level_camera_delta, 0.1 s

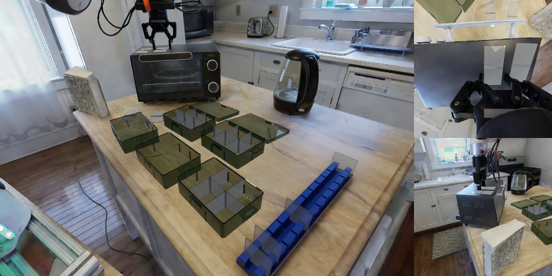R -200 171 997, 0 100 0, -100 0 0, 66. Camera 384, -2 54 84, 100 4 0

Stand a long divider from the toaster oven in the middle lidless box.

R500500497500500500497
